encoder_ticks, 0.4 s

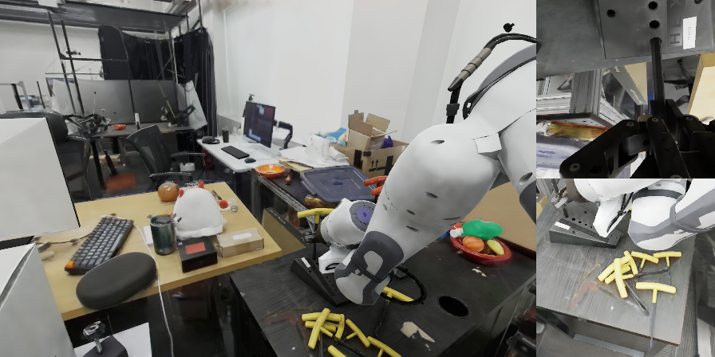R joints 47 78 -37 -104 36 200 36, 700 6 128, 65 -38 -66, 49 87 -1, 11. Camera 251 595 618, 71 -60 -36, -64 -77 1
2585,2938,1630,859,2456,4318,2453,11

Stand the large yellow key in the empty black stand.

2581,2969,1636,883,2464,4323,2464,0
